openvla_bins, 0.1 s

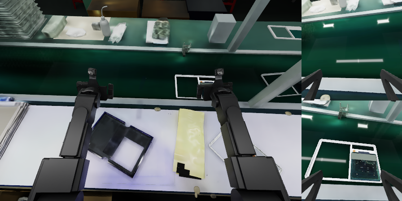R 284 -69 645, 7 -44 89, 99 -6 -11, 99. L -244 -73 635, -9 -47 88, 99 7 14, 99. Base. Camera 651, 1 -50 -86

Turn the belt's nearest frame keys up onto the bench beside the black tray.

128 128 128 128 128 128 253 128 128 128 128 128 128 251 132 128 128
